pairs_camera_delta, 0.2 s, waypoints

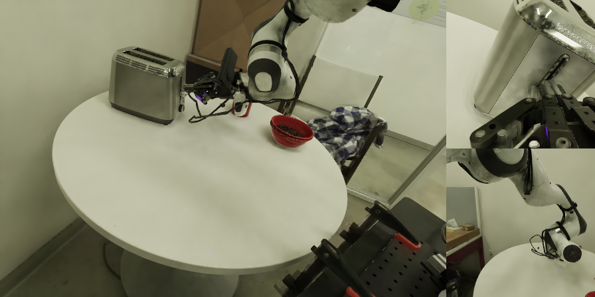R -118 -199 802, -95 -6 31, 22 -85 49, 1. Camera 433, 23 -80 -55

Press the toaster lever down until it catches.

position x=-3 y=+30 z=+18 rotation rx=-0.7 ry=+1.1 rz=-2.8 grip=-1
